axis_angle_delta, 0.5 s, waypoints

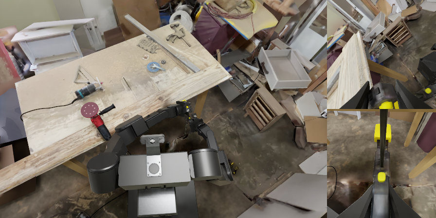R 442 -254 -78, 72 36 -59, 45 -89 1, 21. L 486 -238 67, 42 -81 -41, -75 -6 -66, 38. Camera -172 -40 1214, 49 -1 -87, -7 -100 -2

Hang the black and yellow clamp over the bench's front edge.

right position: 5.0 1.0 0.5; rotation: 0.73 -0.43 -0.54 0.8; gripper: 0.0
left position: 4.6 1.1 -0.4; rotation: 0.49 -0.87 0.00 1.4; gripper: 0.0
